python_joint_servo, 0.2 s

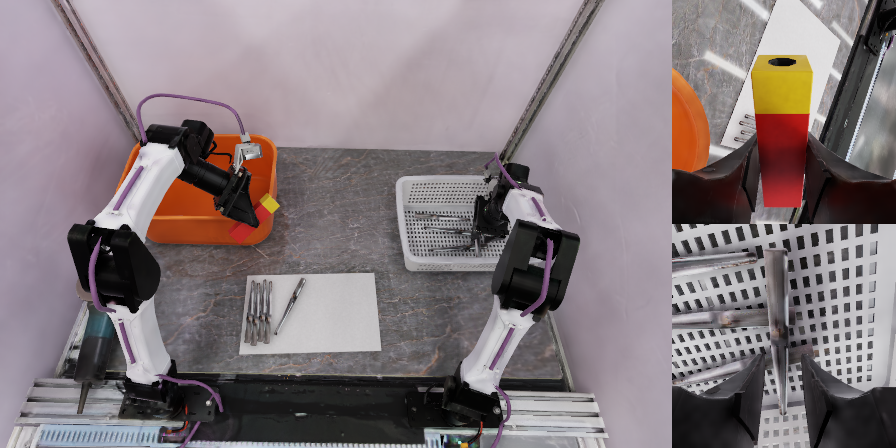R joints -18 119 89 -40 -2 -7, 422 -429 41, 34 -6 -94, -16 -99 0, 29. L joints -7 115 113 -84 53 40, 347 139 216, -7 -80 -60, -73 -37 58, 32. Camera -119 -44 913, 55 0 -84, 2 -100 1
right.servo_j([-0.313, 2.078, 1.557, -0.706, -0.028, -0.124])
right.gripper.move(0.029)
left.servo_j([-0.126, 2.002, 1.964, -1.465, 0.922, 0.695])
left.gripper.move(0.032)

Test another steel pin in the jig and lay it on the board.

right.servo_j([-0.309, 2.126, 1.599, -0.719, -0.029, -0.137])
right.gripper.move(0.030)
left.gripper.move(0.000)
